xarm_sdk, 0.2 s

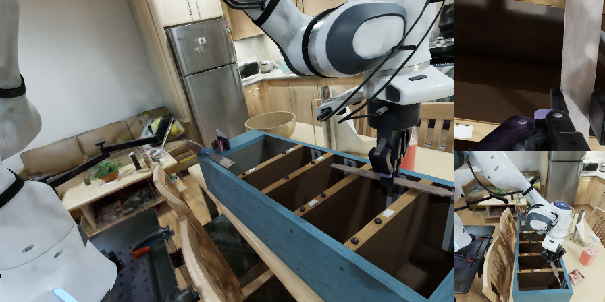R 592 -263 189, 0 -1 -100, 100 9 0, 21. Camera 164 -440 483, 42 82 -39, 81 -53 -24
arm.set_servo_cartesian([592.1, -263.2, 189.0, 179.9, 0.4, 95.3])
arm.set_gripper_position(207)

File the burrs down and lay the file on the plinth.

arm.set_servo_cartesian([531.7, -229.7, 200.1, 179.9, -0.1, 88.2])
arm.set_gripper_position(0)
